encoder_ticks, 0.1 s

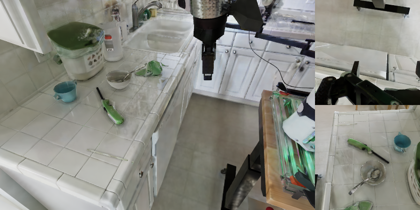R joints 5 -15 16 -133 -5 108 14, 395 125 269, -13 -22 -97, -15 97 -20, 88. Camera 370 615 537, 27 -70 -66, -93 -36 0
2107,1877,2230,537,1993,3274,2203,88

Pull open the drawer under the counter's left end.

2117,1906,2270,503,1955,3370,2282,88
